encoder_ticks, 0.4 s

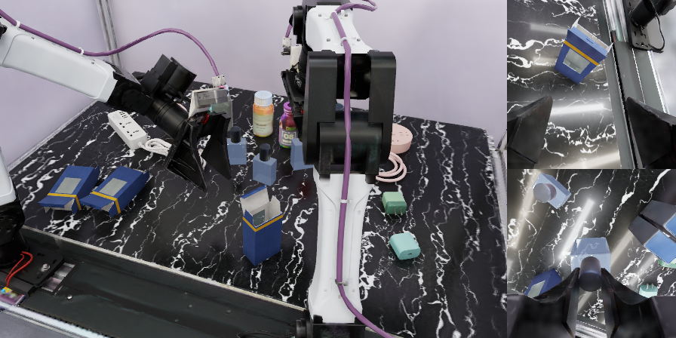R joints 22 112 110 -66 -5 -11, 389 -136 183, 31 21 -93, 57 -82 0, 23. L joints -35 95 57 -6 60 16, 227 -19 146, -19 -92 -34, -92 5 38, 86. Camera -305 -324 651, 72 31 -63, 40 -92 0
2297,3323,3298,1292,1995,1918,23,1653,3130,2699,1977,2735,2229,86

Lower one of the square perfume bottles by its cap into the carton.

2340,3189,3279,1189,1958,1851,18,1692,3056,2673,1857,2621,2176,86
